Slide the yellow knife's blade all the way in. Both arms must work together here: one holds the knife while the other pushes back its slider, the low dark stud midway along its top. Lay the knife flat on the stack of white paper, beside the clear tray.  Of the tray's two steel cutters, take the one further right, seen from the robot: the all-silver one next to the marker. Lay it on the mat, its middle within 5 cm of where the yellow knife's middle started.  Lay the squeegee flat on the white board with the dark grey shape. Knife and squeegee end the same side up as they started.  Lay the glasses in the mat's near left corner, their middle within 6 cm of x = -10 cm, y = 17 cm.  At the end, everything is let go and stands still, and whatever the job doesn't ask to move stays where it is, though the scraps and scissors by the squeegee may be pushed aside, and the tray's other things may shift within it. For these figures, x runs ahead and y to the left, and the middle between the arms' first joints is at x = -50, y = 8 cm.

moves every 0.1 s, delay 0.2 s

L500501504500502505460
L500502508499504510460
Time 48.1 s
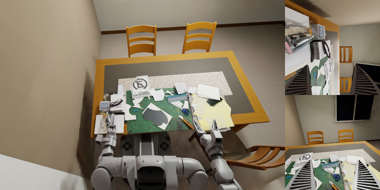C558 R593735349505532594600500494119e592765220 L442795377499537593498407537119e455760211

L500503516498509521465e454521513
L500502522498513529491e440528522
L500501528498516535500
L502502531497517537500
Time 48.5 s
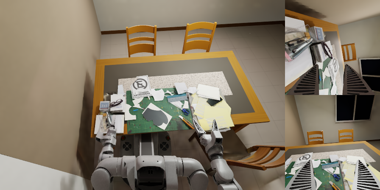C558 R593735349505532594600500494119e592765220 L442797381499539592520410539067e446765215

L503502532496519538500
L501501532495520537500
L500501532494521536500
L502500532493522535500
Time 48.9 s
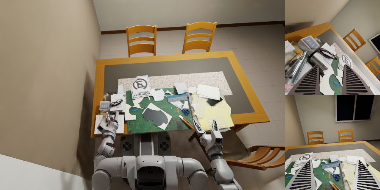C558 R593735349505532594600500494119e592765220 L442800391499545589569436534065e422776232

L500500531491522535500
L497499531491522534500
L495498532490524532500
L493503530487525532500e444377594
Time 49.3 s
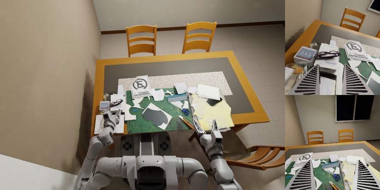C558 R593735349505532594600500494119e592765220 L443804401501556583596478514065e397773263

L487502531484527533500e470380595
L480496535485527533500e494419593
L475489538484528530500e510453591
L479487540480531528500e520453596
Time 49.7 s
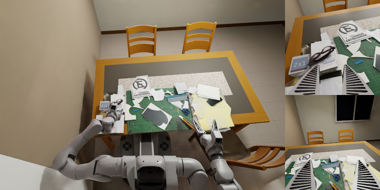C558 R593735349505532594600500494119e592765220 L447810408506571570598509483065e380744294

L485485540477534525500e527412599
L486484540473538524500e540381600
L476481539471538524500e552370596
L463479536467538526500e568363592
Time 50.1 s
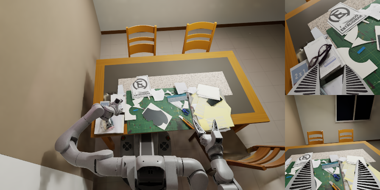C558 R593735349505532594600500494119e592765220 L449816414508583555587521456065e384733315

L448474531470533526500e571368578
L432468527473528527500e572376564
L422463523479520527500e561394545
L420459521485513524500e549412528
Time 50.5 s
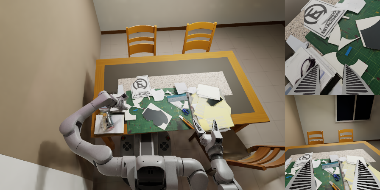C558 R593735349505532594600500494119e592765220 L462822418519591536569514429065e393717334

L430457520491508519500e535433515
L453460519497503512500e521457505
L487472517503501504500
L501493505
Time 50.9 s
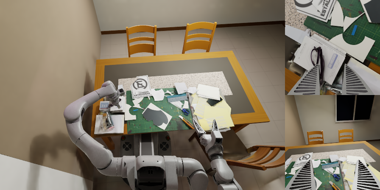C558 R593735349505532594600500494119e592765220 L443817421504598518555513418065e405698344

hold
L499499501
hold
L499499501
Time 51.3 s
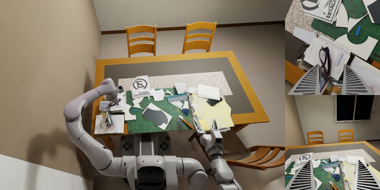C558 R593735349505532594600500494119e592765220 L442813423502598520554516417065e406694344

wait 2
L493504503500494499500
L487508505500489498500
L484518503498486497500
L484524503498485497500e503511506
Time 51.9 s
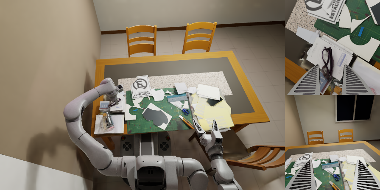C558 R593735349505532594600500494119e592765220 L440812426502598522558517420065e406695344

L491529502499491498500e506508507
L498528504
L504524504
L503523502
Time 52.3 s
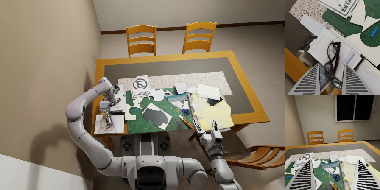C558 R593735349505532594600500494119e592765220 L434821428501598521570515430065e407699346

L502515500
L502507499
L501503500e504498502
L502502500e504497502
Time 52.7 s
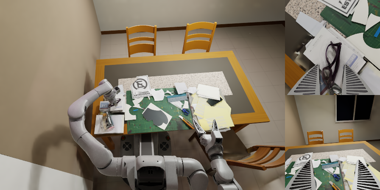C558 R593735349505532594600500494119e592765220 L435827428501598521570514430065e408701348

L504499501
L504500501
L502501499
L502501499
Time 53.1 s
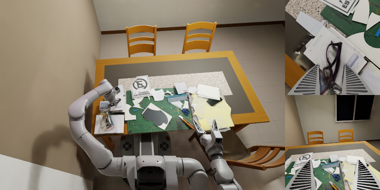C558 R593735349505532594600500494119e592765220 L434827429501598521570514430065e409701348

hold
hold
hold
hold
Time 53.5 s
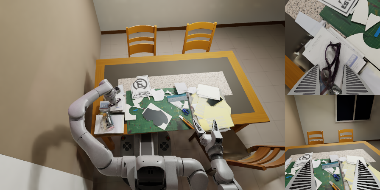C558 R593735349505532594600500494119e592765220 L435828428501598521570514430065e409701348

L500500500500500500495
L500500500500500500495
L500500500500500500494
L500500500500500500494
L500500500500500500494e505494502
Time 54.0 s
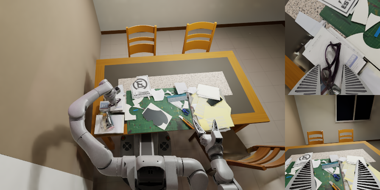C558 R593735349505532594600500494119e592765220 L435828428501598521570514430060e409701348

L500500500500500500494e505494502
L500496504501500500494
L499500500500500500494
L498502498499500501494
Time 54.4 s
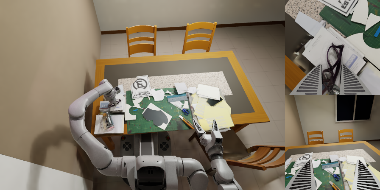C558 R593735349505532594600500494119e592765220 L435828428501598521570514430051e410699348

L498501499499500501494
L499500499500500500494
L499500500500500500494
L500500500500500500494
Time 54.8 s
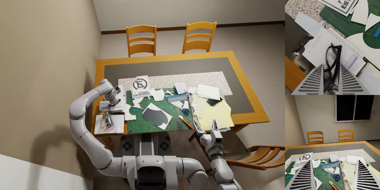C558 R593735349505532594600500494119e592765220 L435828429501598520570514430040e410699349

L501500500500500500494
L501500500500500500495
L501500500500500500495
R502507501499498500460 L501492500500500500507
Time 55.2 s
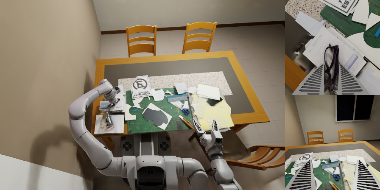C558 R593735349505532594600500494119e593765221 L435828428501598520570514430036e410699348

R503513503497497499460 L500483500
R505524506495494498460e514512520 L508471492
R508535508493491497473 L514464485500502500500
R509544510492488497481 L530477473500504500500
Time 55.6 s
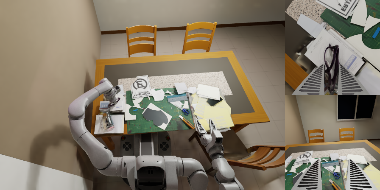C558 R594739350503535594600499497071e595767224 L436823428501598520570514430036e410697348

R510547512491487496500e502520524 L541494463500505500500e497489493
R510555512490486496500 L545506454499507501500e501491497
R511564512488484495500e493490483 L547502460501507501500
R512571513486482495500e501472471 L549502460501507500500
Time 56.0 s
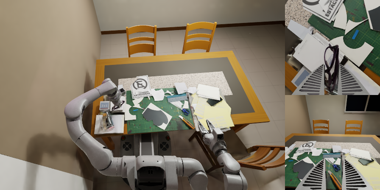C558 R599754354493545589599495510047e600773233 L449818415503598519566513426036e408692345

R514580511484481494500e515460472 L549504459500507500500
R514583508483481494500e528458485 L549505458500507500500e518489507
R512571507485484495500 L549506458501508500500e522488509
R512558509488486495500 L547509464502508500500
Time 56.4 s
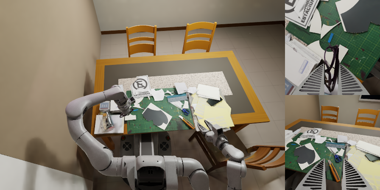C558 R604776361479558579595493530047e602767229 L468819398504598519559513421036e411690346

R512554511489486495500 L542517466501507500500
R513554511489486496500 L526533478500504500500
R513554512489486496500 L512545487
R512548512491487496500 L503542495
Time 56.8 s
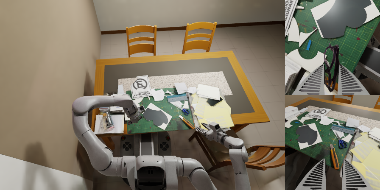C558 R609801365469572563587494549047e615757235 L485825384506598520552514416036e419689350

R511541511492489496500 L501534497
R508528509495492497500e516488527 L500524499e500523506
R506518507497494498500e511490520 L501518499e499519504
R502510502498497499500 L500510500
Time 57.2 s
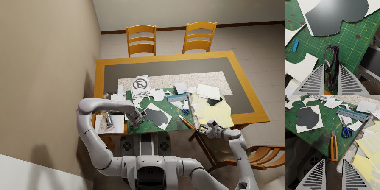C558 R614820369464580548578498563047e624753247 L487839382506598520552514416036e422698355

R499503500 L498505499
L498501501500500500494
L499500502500500500495
L499500501500500501494
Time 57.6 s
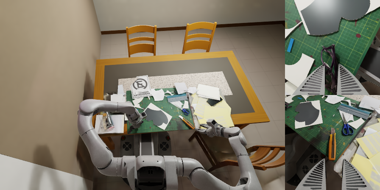C558 R615823371463581545575498566047e627750252 L487842382506598519552513416031e422702356

L499500501500501501495
L499500500500501500495
L499500500500500500507
hold
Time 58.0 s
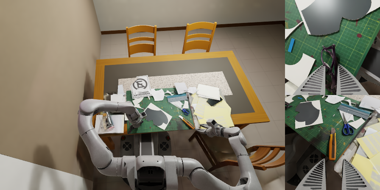C558 R615823370463582545575498566047e627750252 L487842382506598520552514416029e422702356

hold
hold
hold
R494506504 L501500499500500500532
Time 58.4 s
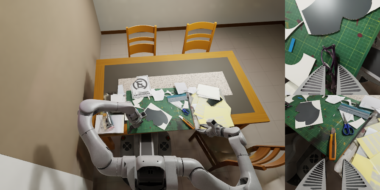C558 R615823370463582545575498566047e627750252 L487842382506598520552514416029e422702356

R488512507500501500500 L500500499500500500532
R484517511 L500490500500500500519
R484519513 L500481500
R488515512 L500464503
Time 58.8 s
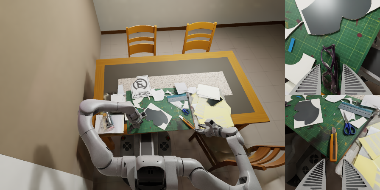C558 R612827372464582544576498565047e627751253 L487842382506598519552514416058e422701355

R492512512 L499452503
R495509510 L499457505
R497506508 L499467505e494483491
R497505507 L499483503e496493495
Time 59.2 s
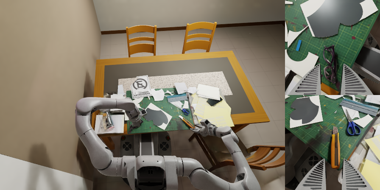C558 R607834375464582544576498565047e627753256 L487829381506598518552513416059e421694353

R497505506 L498495502
R498502505
R499500503
hold
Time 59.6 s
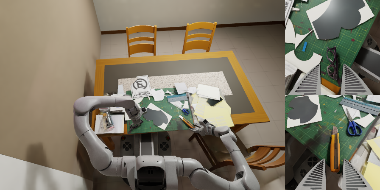C558 R606836377464582544576498565047e628753258 L487822382506598520552514416059e419690351

hold
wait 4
R500500500500501500460
R500500500500501500460
R500500499500500500471
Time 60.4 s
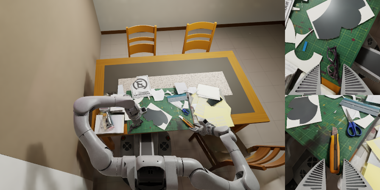C558 R606836378464582545576498565038e628753258 L487822382506598520552514416059e419690351

R500500500500500500475
R500500500499500500475
R500500500500500500475
hold
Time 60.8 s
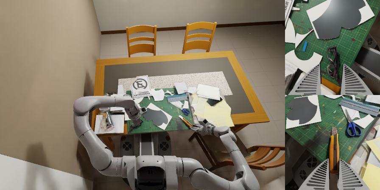C558 R606836378464582545576498565025e628753258 L487822382506598520552514416059e419690351

hold
hold
hold
R500491500 L504498503499499500540
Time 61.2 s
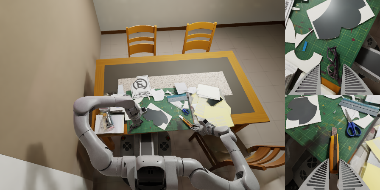C558 R606836378464582545576498565025e628753258 L487822382506598520552514416059e419690351

R500482500 L508497506498497500540
R494467499 L516495511497494500540
R486457497 L523492515497493500526
R461470495499497501490 L532489521496491500515
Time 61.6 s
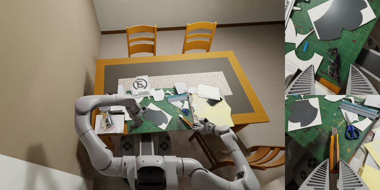C558 R606831378464581545576497565025e628753258 L488822384505598518554512417100e423689352

R441488494499495501490 L536487525494489500505
R433495497501495501490 L540487527494488500500
R433495498502495501490 L541487527494488500500
R433495498501494501490e504498520 L539491523494489501500
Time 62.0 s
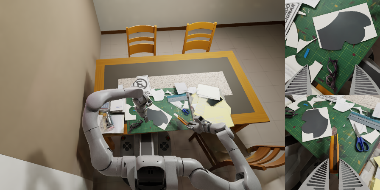C558 R589821377461581543573499568025e629751259 L500818392503599511566507425118e439688355

R433494499501494500490e506496528 L536495518494489501500
R439495499501494499490 L531505506496494500500
R444494500502495499490 L525514496
R460494503502496499490 L518519489e518507498
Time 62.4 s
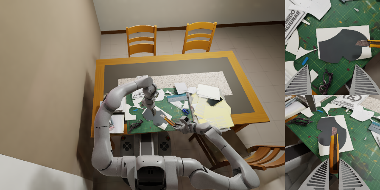C558 R561821375457580541569500573025e630752267 L513814402501600505577502436119e461690356

R473494504502497499490 L515519490e514504498
R488495504e498507510 L513512493
R495496502e496514502 L510509495
R500494506 L507509496
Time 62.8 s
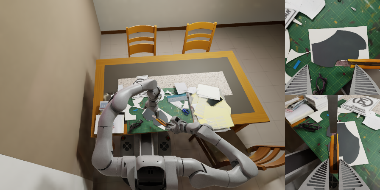C558 R546820374455580539565499576025e631749276 L518821399500600503577502436119e468694356

R501496505 L506509496
R501500501 L504506498
Re497507498 L503503499
Re498507498 L502502500
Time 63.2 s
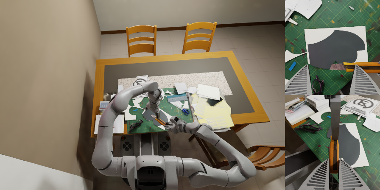C558 R546819375455580540565498576025e630752277 L520824398501600503577501436119e469695356

R500498502 L502501500
R501499501
hold
hold
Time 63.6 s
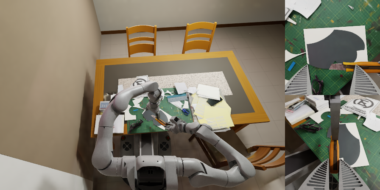C558 R546819375455580540565498576025e630754277 L521824398501600503577501436119e469695356

hold
L503502498
L505504496
L508503492
